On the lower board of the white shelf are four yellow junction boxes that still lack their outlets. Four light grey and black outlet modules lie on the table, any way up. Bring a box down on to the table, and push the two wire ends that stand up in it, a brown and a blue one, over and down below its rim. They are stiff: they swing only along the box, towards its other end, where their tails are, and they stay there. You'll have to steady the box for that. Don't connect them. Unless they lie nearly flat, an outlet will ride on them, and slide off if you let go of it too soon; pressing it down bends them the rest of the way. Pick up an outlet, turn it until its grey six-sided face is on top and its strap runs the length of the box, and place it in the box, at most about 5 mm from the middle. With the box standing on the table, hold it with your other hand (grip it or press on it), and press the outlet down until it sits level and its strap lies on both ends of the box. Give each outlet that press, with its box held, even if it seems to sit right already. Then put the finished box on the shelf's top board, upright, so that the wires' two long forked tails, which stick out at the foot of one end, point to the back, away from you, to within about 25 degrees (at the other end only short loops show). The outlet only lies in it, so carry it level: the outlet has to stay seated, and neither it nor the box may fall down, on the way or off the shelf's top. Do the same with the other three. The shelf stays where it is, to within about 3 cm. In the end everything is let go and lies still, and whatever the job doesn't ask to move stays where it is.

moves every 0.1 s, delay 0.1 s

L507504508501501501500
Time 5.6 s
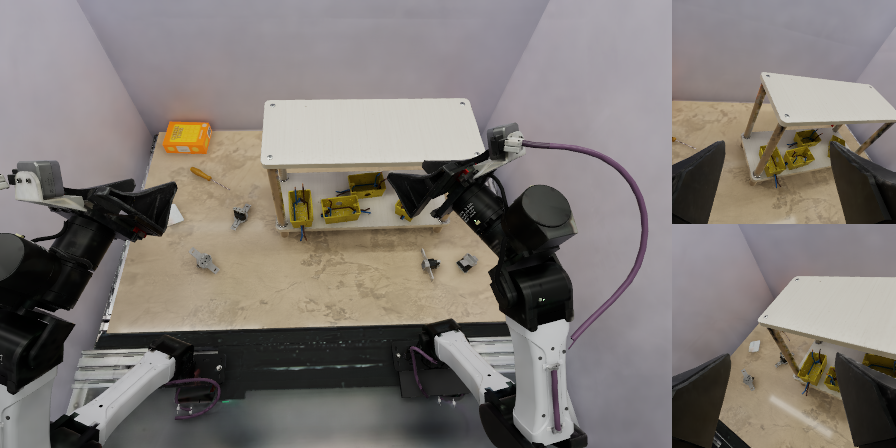C561 R536621341440494580574535558086 L435620332526490596589464472086

L515509516502502502500
L525516520501504503500
L529516520502505504500
L527512518504504503500
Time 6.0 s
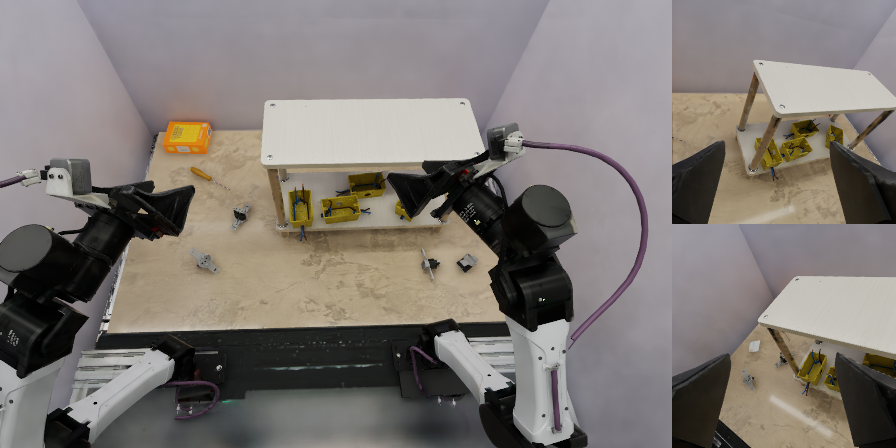C561 R536621341440494580574535558086 L441626336532495594588465468086

L527512519504503503500
L529513518503502503500
L532512517503503503500
L533513516503502503500
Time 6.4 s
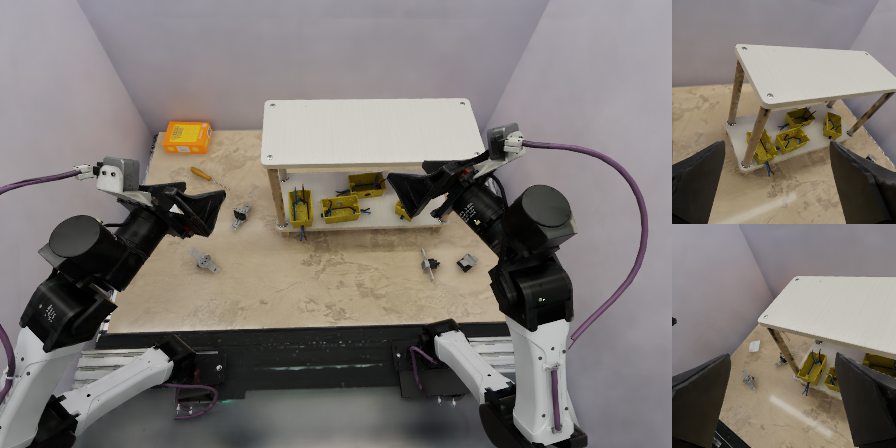C561 R536621341440494580574535558086 L451634340539499592587469463086

L532514517503501503500
L532514516503501503500
L532513515504501502500
L533513515504501502500
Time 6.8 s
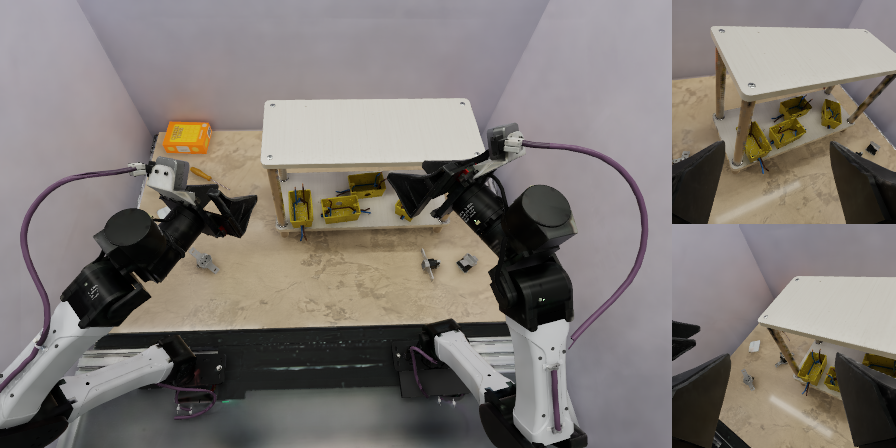C561 R536621341440494580574535558086 L463643345543504590587473459086

L533513513504501502500
L533512513504501502500
L533512513504501501500
L533513513504501501500
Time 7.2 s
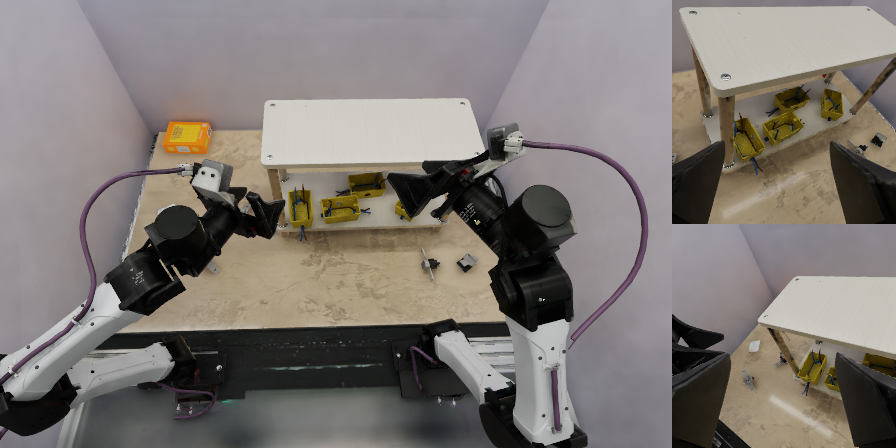C561 R536621341440494580574535558086 L474652349546508589587477457086

L532512513504500501500
L533512513505500501500
L533512513505500501500
L534513513505500501500
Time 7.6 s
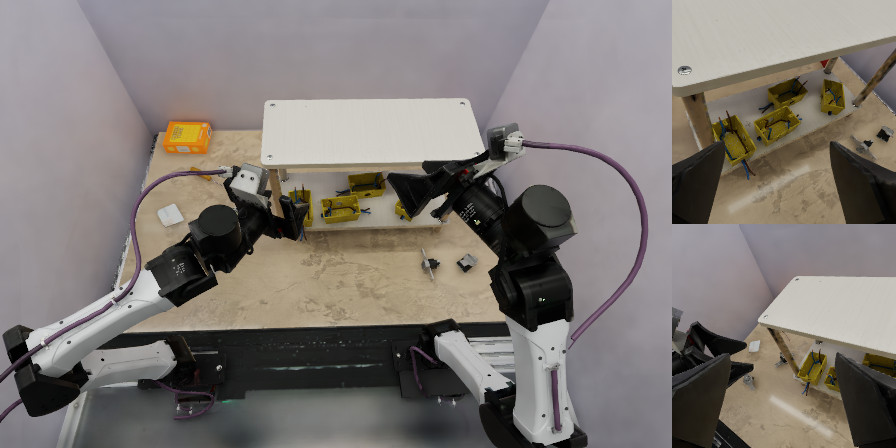C561 R536621341440494580574535558086 L485661353547512587587481455086

L535511513505500500500
L533508512505499500500
L534509512505499500500
L534509512505499500500
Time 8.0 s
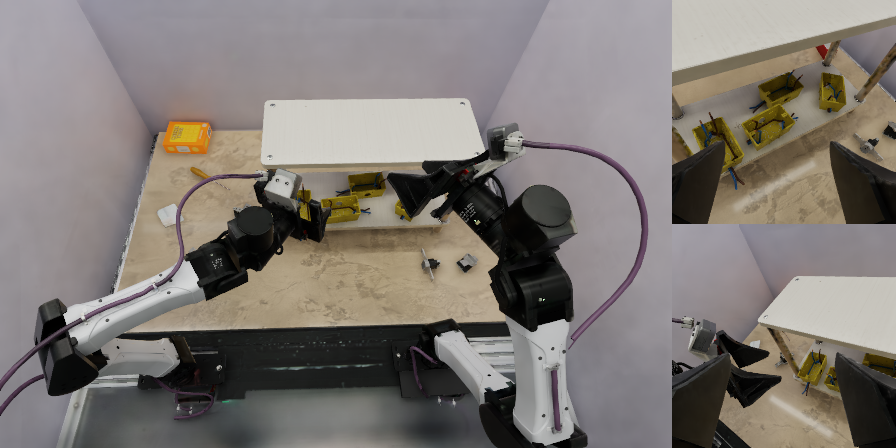C561 R536621341440494580574535558086 L496669357548514587588485454086

L534507513505500499500
L535506513506500499500
L536503513506500498500
L537499512507501498500
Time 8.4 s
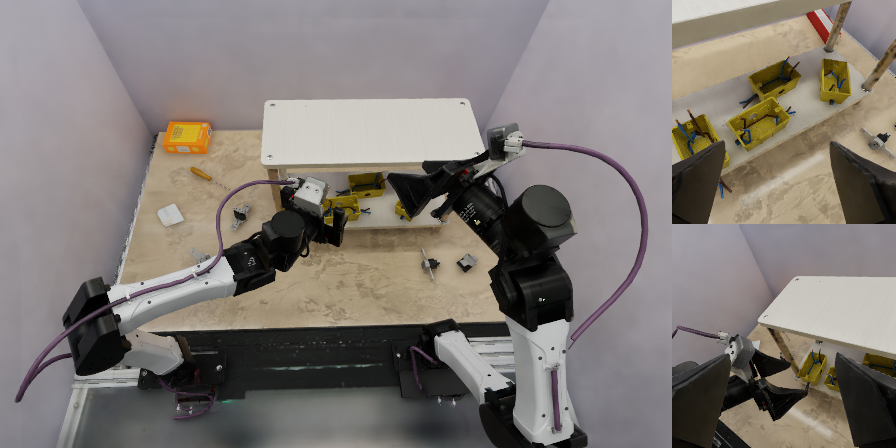C561 R536621341440494580574535558086 L506681361547518586588490454086

L538497513507501497500
L538498514507501497500
L538499514507501497500
L539501513507501497500
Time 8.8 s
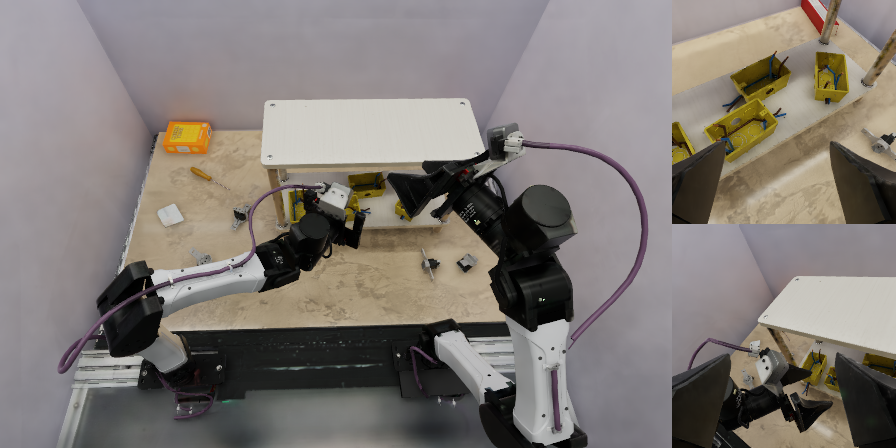C561 R536621341440494580574535558086 L516689364548519585587494452086

L539502513507501497500
L539501513507502497500
L539502513506503497500
L539503513505503497500
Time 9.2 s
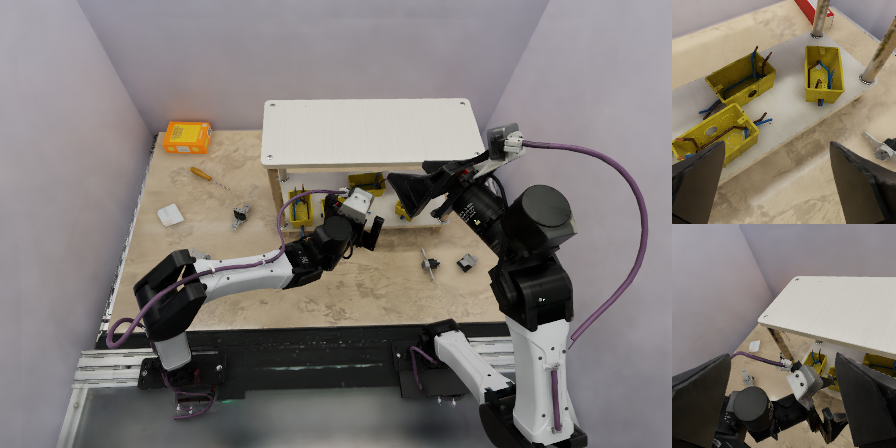C561 R536621341440494580574535558086 L527699368549520585587498450086

L541504511505504498500
L533497507505504497500
L531502506503505498500
L529506507501505500500
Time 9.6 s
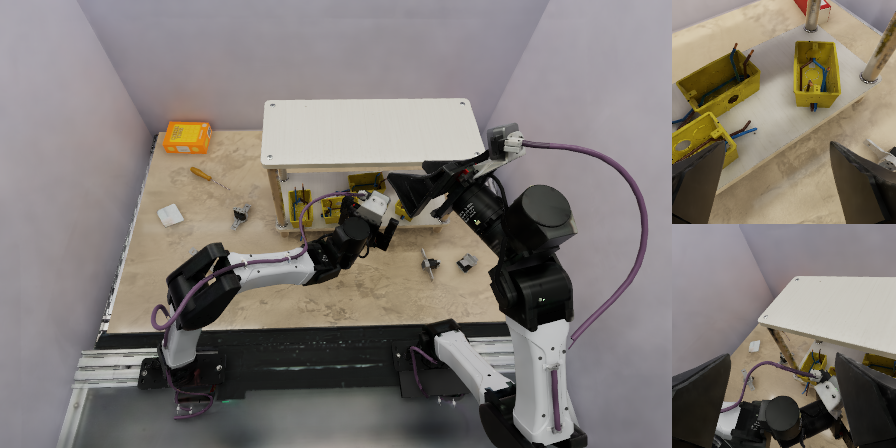C561 R536621341440494580574535558086 L535707372550521584586501449086

L533511510500505500500
L528512509500505501500
L526515510499504502500
L525511512499504501500
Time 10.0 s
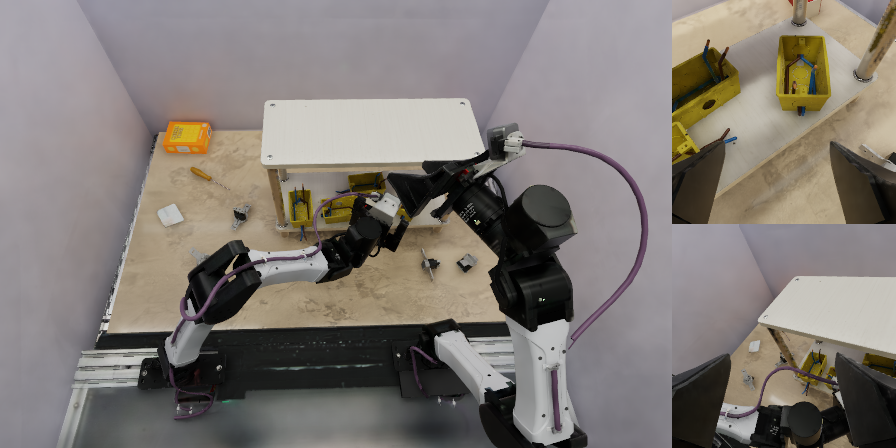C561 R536621341440494580574535558086 L542714375552524582584501446086

L527505514500504499500
L524504512500504498500
L515500509500503499500
L511499510
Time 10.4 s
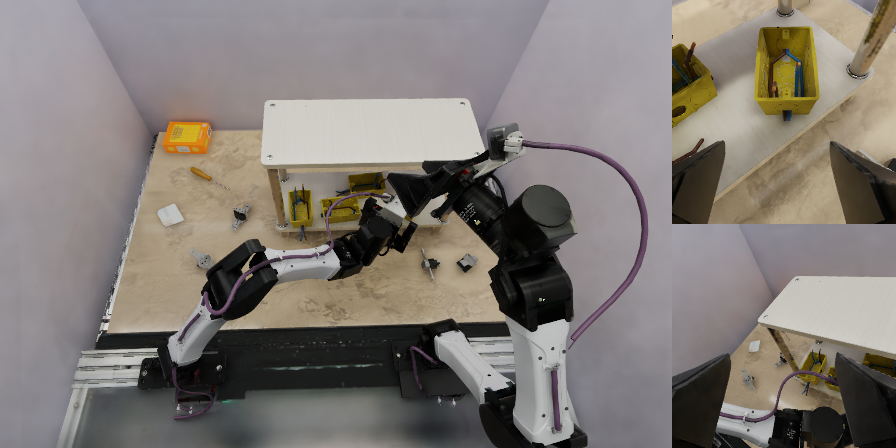C561 R536621341440494580574535558086 L549719377554526580583502444086

L508497511501500498500
L508496512502500497500
L507498511502500497500
L507498511502500497500
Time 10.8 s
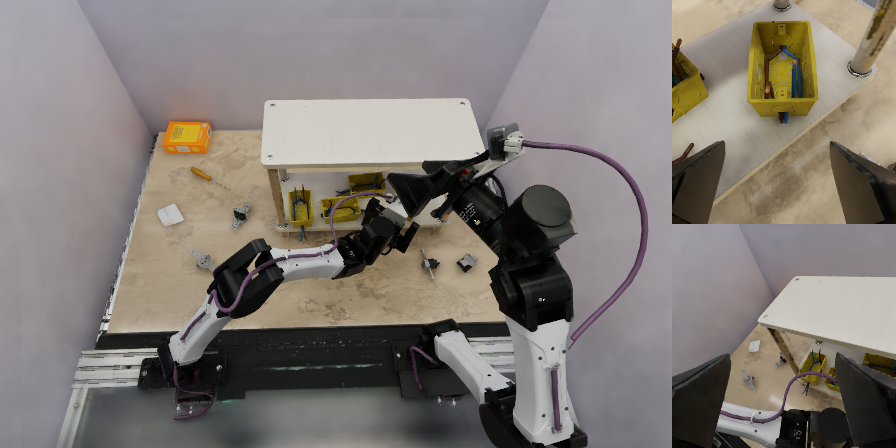C561 R536621341440494580574535558086 L551723378554527579582502443086

L508494512503500496500
L510490512503500495500
L509487511504500495500
L508484510504500495500
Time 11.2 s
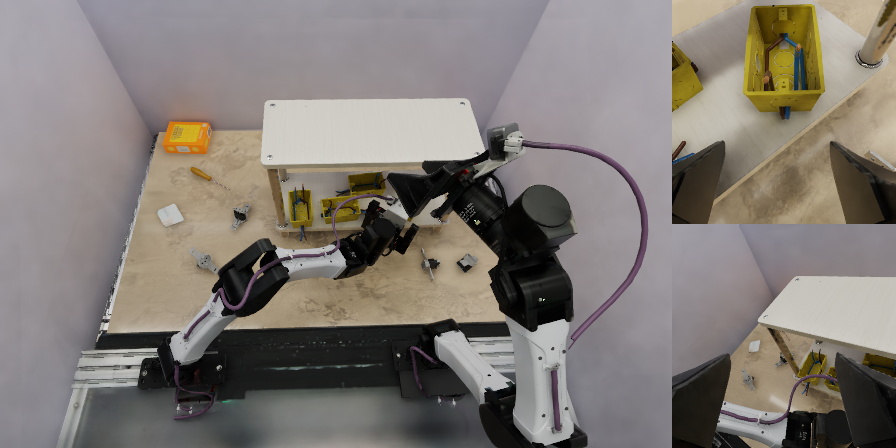C561 R536621341440494580574535558086 L551727380553529580583503444086

L506483509504500495500
L506482508503500495500
L506481508503500495500
L506482508503500495500
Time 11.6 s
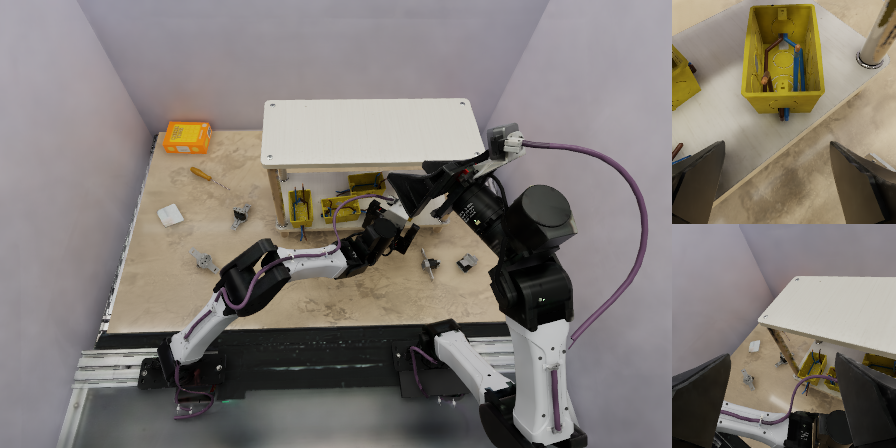C561 R536621341440494580574535558086 L552727380553528580583503444086

L505484507503500495500
L503491505502500497500
L501497502
hold
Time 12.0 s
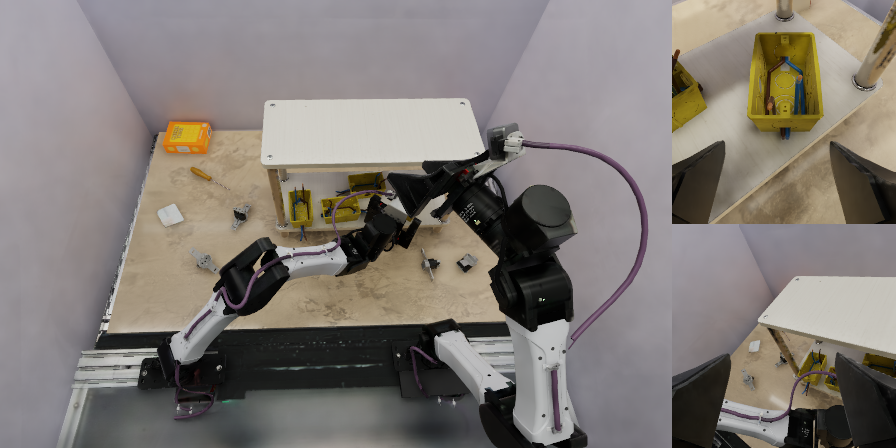C561 R536621341440494580574535558086 L553722382554524581583500444086

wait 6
L505502502500501501500
L510503505500502503500
L514503511501502502500
L513504515501501501500
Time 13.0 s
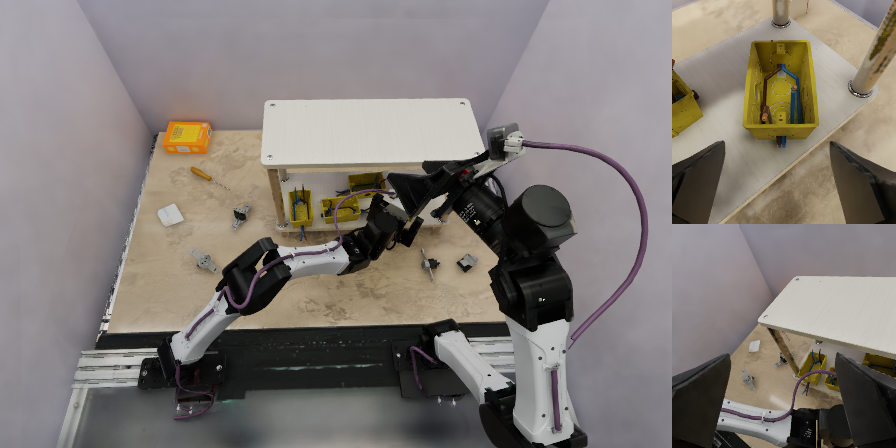C561 R536621341440494580574535558086 L556722383555522580582500443086

L510505516501500500500
L507506516501500500500
L506504513501500500500
L504502508
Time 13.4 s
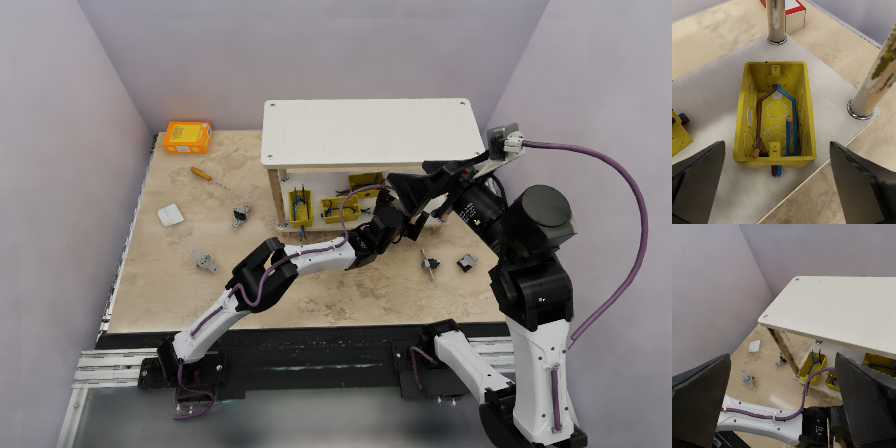C561 R536621341440494580574535558086 L560722388556519581582500443086

L503504505
L501508503
L500511503
L500515503
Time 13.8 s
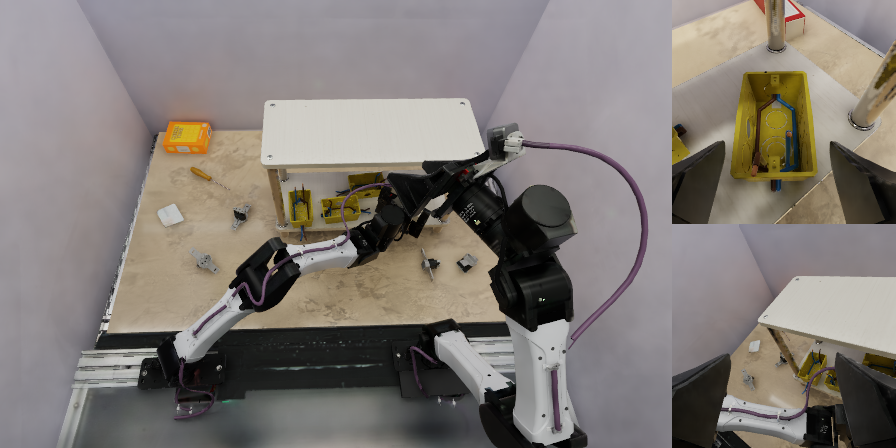C561 R536621341440494580574535558086 L561722390557517581582500443086

L500514504
L500509503
L499504502
L499501502
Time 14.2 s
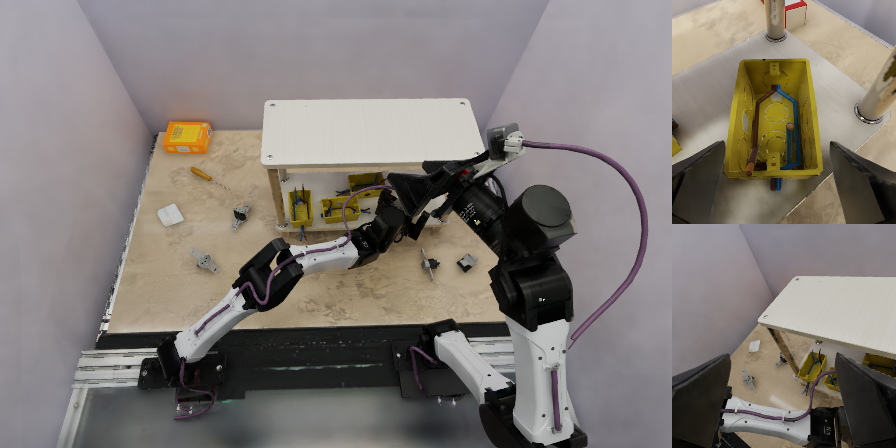C561 R536621341440494580574535558086 L561726391556519580582500443086

hold
L499499502
hold
hold
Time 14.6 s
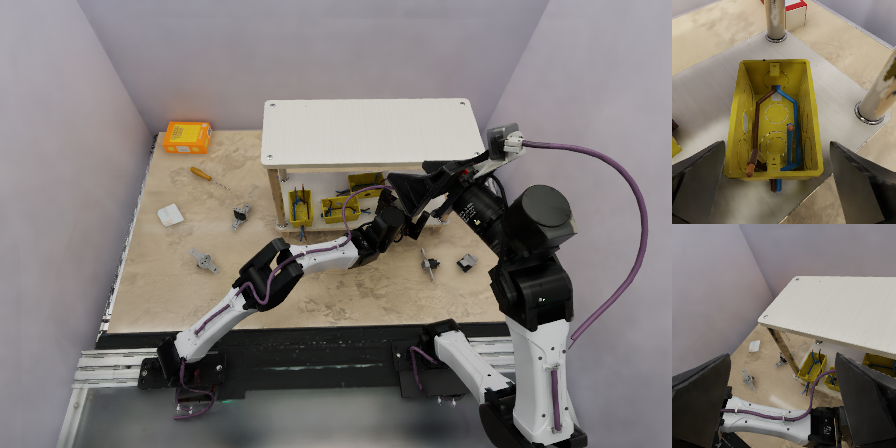C561 R536621341440494580574535558086 L561726391556519580582500443086

hold
hold
hold
hold
L500502499500500501460
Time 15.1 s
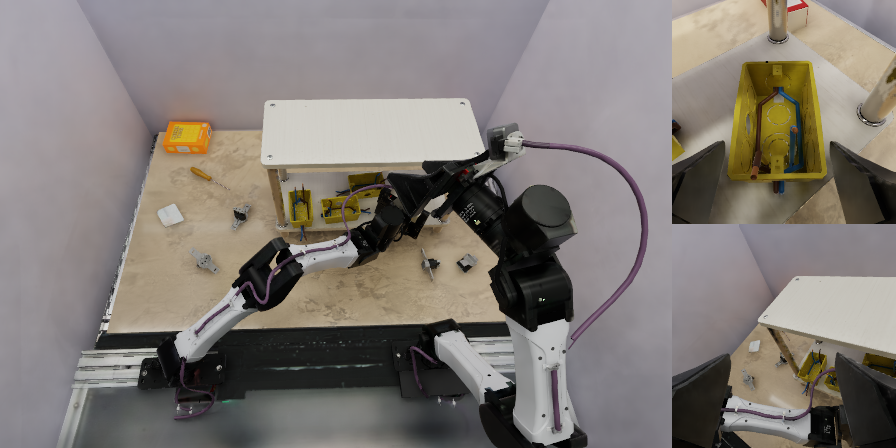C561 R536621341440494580574535558086 L561726392556518581582500443086

L500501499500500500460
L500501499500499500460
L500501499500499500460
L500501499500499500460
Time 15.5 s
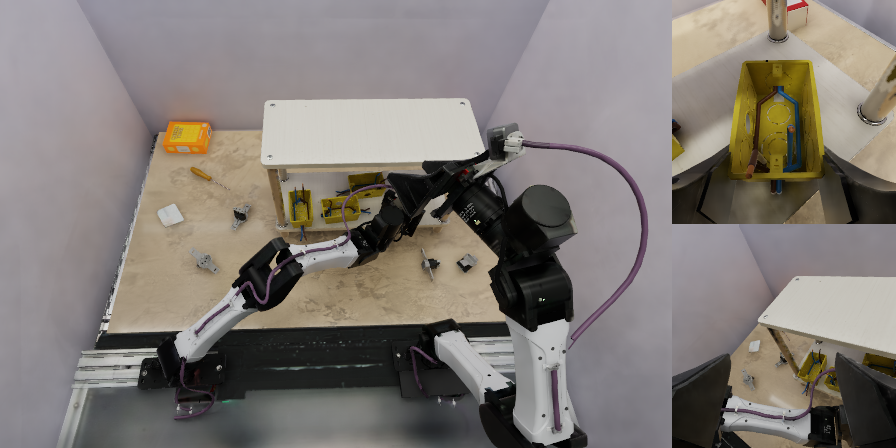C561 R536621341440494580574535558086 L561726391556519581582501443060

L500501499500500500460
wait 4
L499486494501501499490
L498472490501501497490
L498471490501501497490
L491462483502504496490
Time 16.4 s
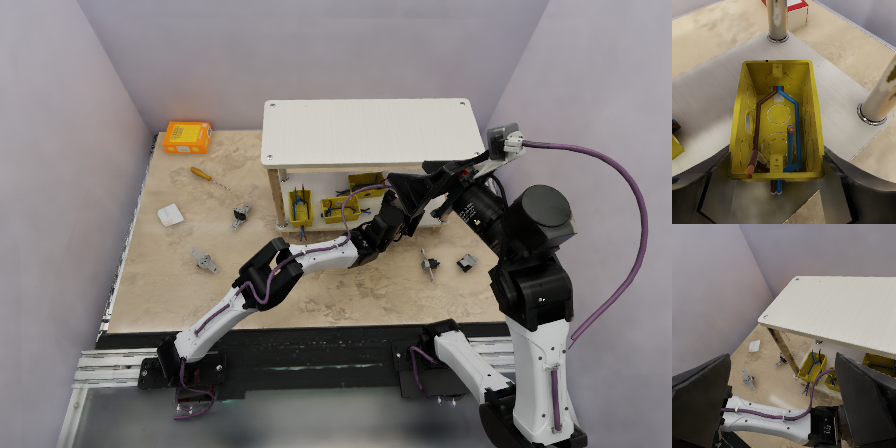C561 R536621341440494580574535558086 L561726391556519581582501443060

L488453475504507494490
R496506498502496498500 L480449466504511494490
R491513496505491495500 L479445462505513493490
R488518495507488493500 L480443461506514491490
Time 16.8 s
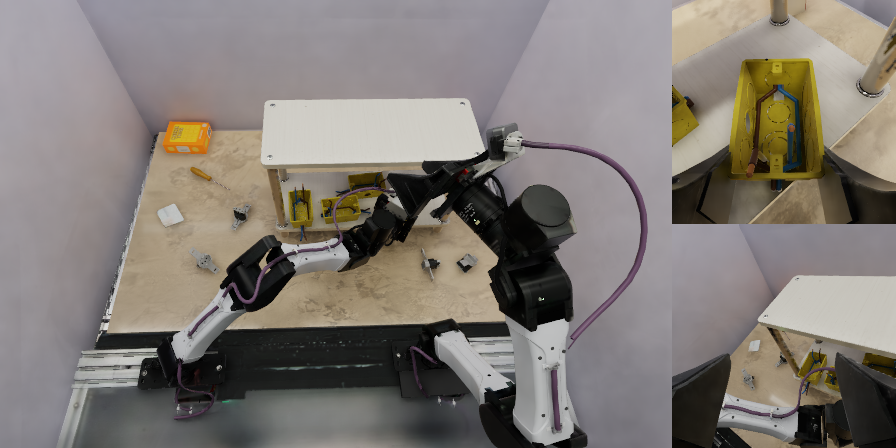C561 R536622341439495579573535558086 L554725385559523578579502439060

R487522493508486492500 L479442463507516490490
R487523492509485491500 L478444463507518489490
R488527493509485491500 L476448464506519490490
R489531495509486491500 L472454466506520490490
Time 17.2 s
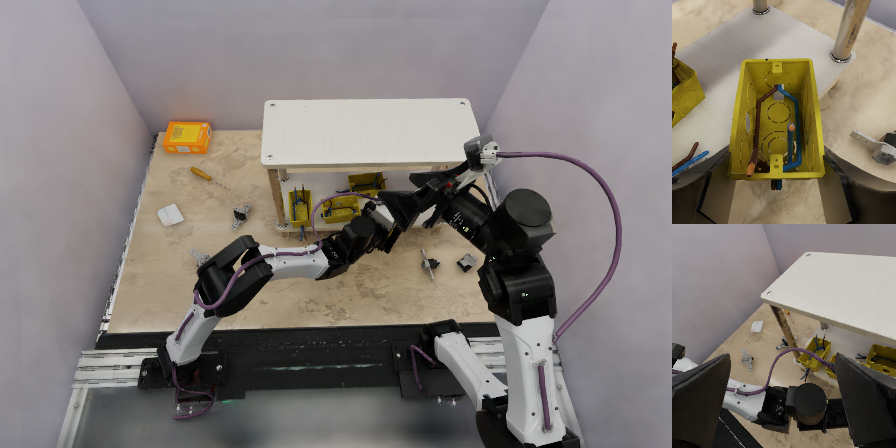C561 R533632341430500572568530567086 L546720373569523569570501429060

R490532496508486491500 L468458471506520491490
R490532496508486491500 L465462474507519491490
R491531496509486492500 L464467476507519492490
R491533497509485492500 L465471473507519491490
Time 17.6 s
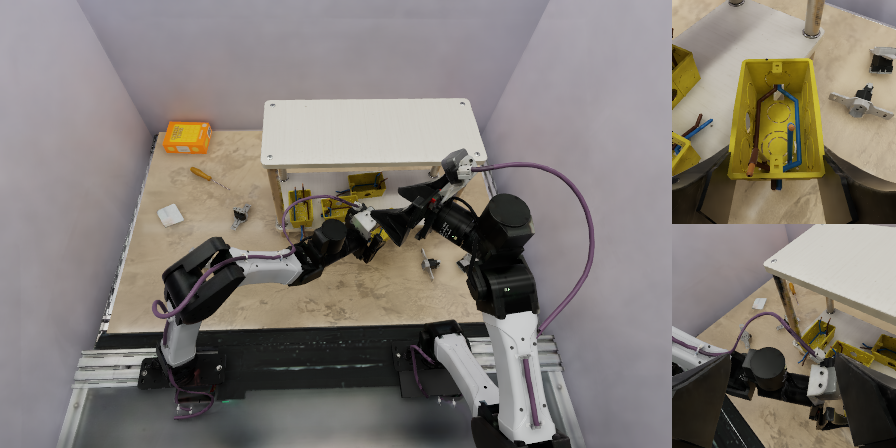C561 R531645341422505563562524575086 L535717365579522557558500419060

R491534497509485493500 L465475472507520492490
R491533498509485493500 L465479473507519492490
R490534497508485493500 L465482474507519492490
R491534497508485493500 L465484474507519492490
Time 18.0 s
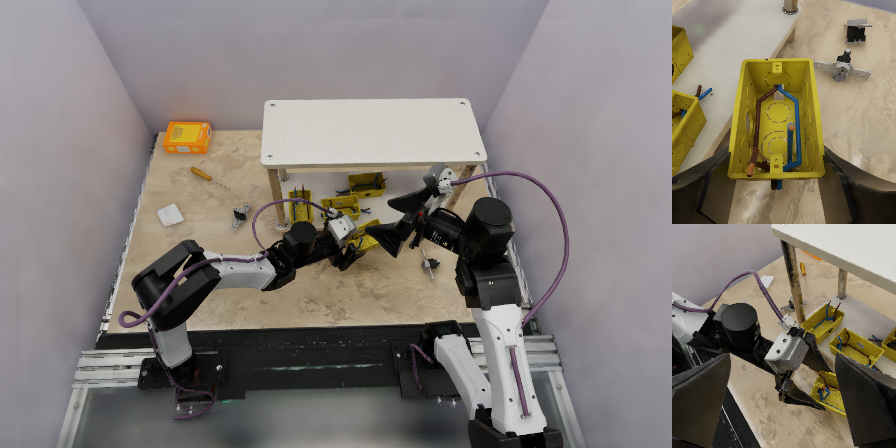C561 R528659342416509553554519582086 L523718358587521544545499411060

R491535497509485494500 L465488474507519493490
R492537498508485494500 L465490474508519493490
R491537499508485495500 L465491473508518493490
R492536499508485495500 L465494473508518494490
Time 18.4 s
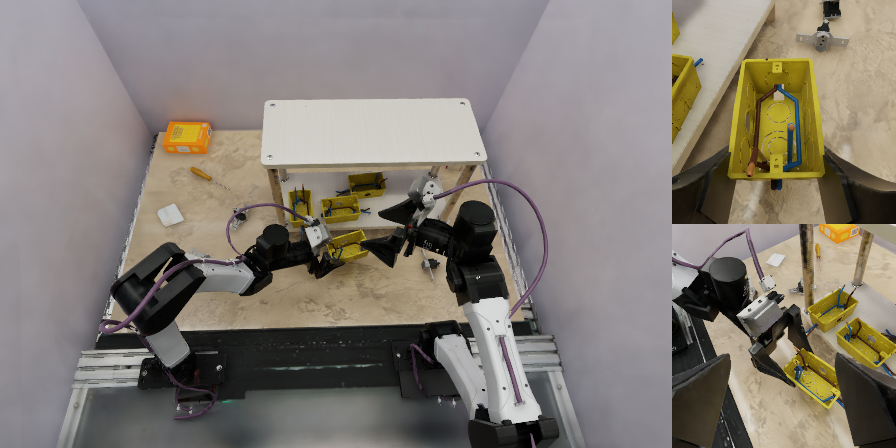C561 R526671341410513542544514589086 L511722352592520532533498406060

R492536500508485496500 L465497472508518494490
R492537499508485496500 L465498473508518495490
R493525498508488497500 L476495478507515495490
R493525497508488498500 L476497478507514495490
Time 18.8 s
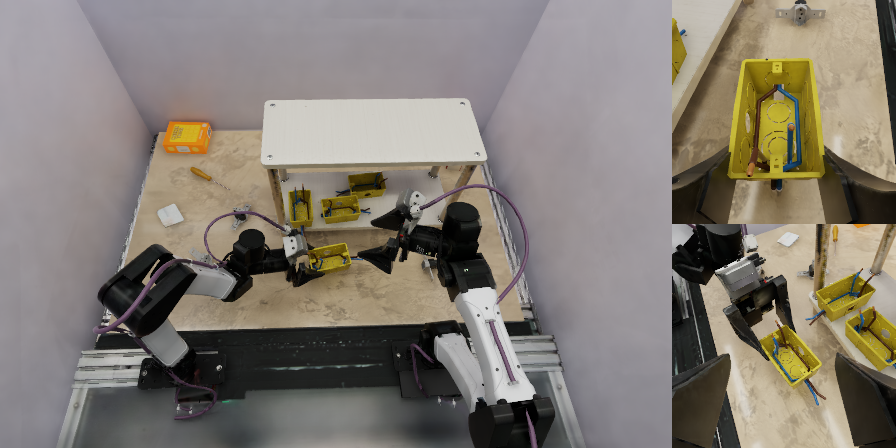C561 R525684342407517532534510593086 L499726347596520522522498403060

R491527497509487498500 L475500479506514495490
R490534496508485498500 L467507478505514496490
R489541496507484498500 L470513481504511498490
R489542496508483498500 L477516483503510498490
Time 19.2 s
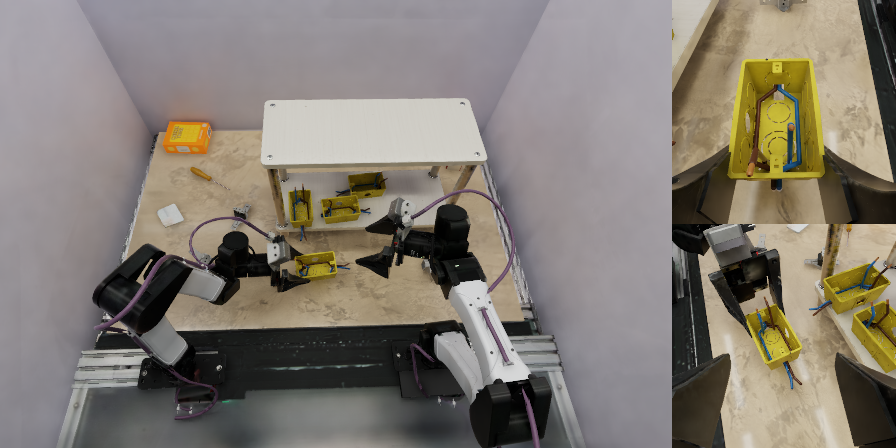C561 R523694343405519525526506596086 L490729343597518515515500401060

R489536495509484499500 L483518483502509499490
R488536495510484499500 L489523487500507499490
R488536494510484500500 L494524490499505499490
R489533494510484500500 L498524491499504499490
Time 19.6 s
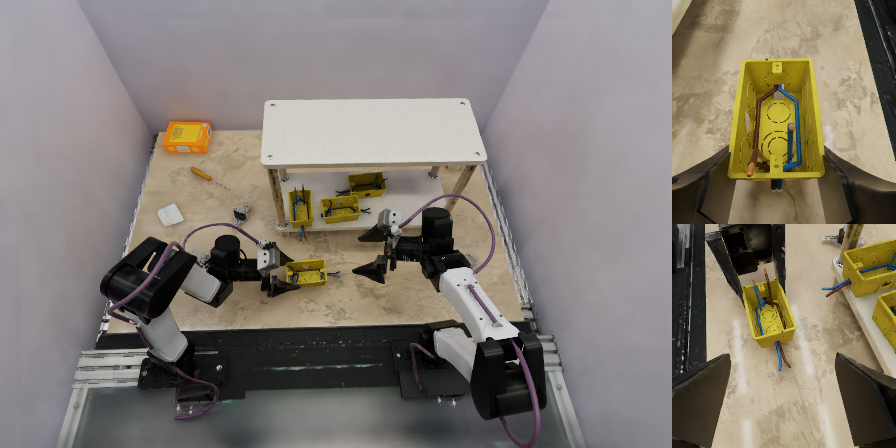C561 R521709344403522514515504599086 L485737341598519510511499401060

R489535494508485500500 L499514492500503499490
R488535493507485500500 L499501494503503498490
R488535491505486501500 L499496494503502498490
R490524491504489502500 L499497493502502498490
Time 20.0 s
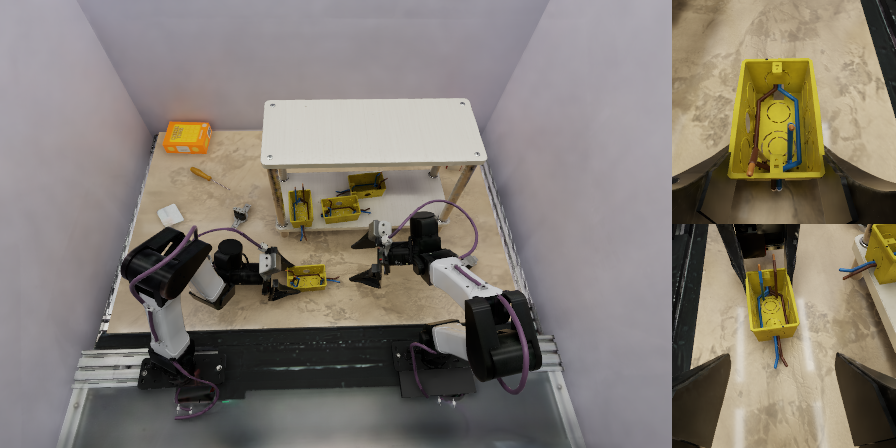C561 R519721344403525504505502600086 L485742341598519509510497401060

R491518492504491502500 L499497493
R491512493503493502500 L498499492
R491513492501493501500 L498499493
R493514491499494501500 L499499494
